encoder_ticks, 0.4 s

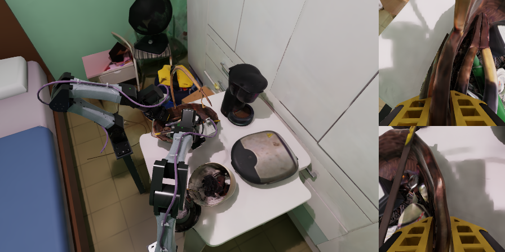R joints 55 119 92 -29 17 53, 341 89 98, 55 26 -79, 3 -96 -29, 13. L joints -14 54 31 -34 -7 -47, 242 269 96, 56 -2 -83, 46 -82 34, 14. Camera 43 -401 959, 26 53 -81, 90 -44 0
2670,3407,3093,1722,2247,2650,13,1884,2661,2403,1664,1972,1518,14

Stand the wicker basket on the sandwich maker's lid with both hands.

2671,3353,3094,1716,2313,2660,0,1878,2650,2450,1697,1963,1537,0
